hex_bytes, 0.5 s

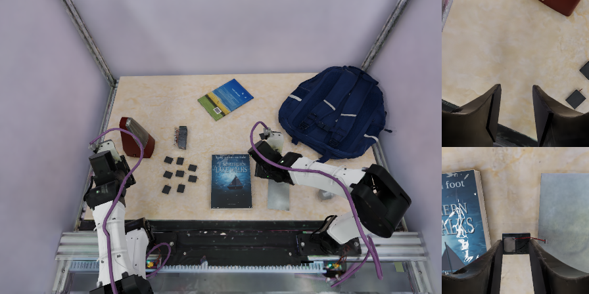R 128 912 410, -3 81 58, 99 10 -8, 28. L -362 841 353, -28 73 62, 91 0 41, 36. Camera 970, -3 87 49, 100 3 0

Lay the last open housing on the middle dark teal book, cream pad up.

68D2F07D077D7847DFCF0800800800800800800984
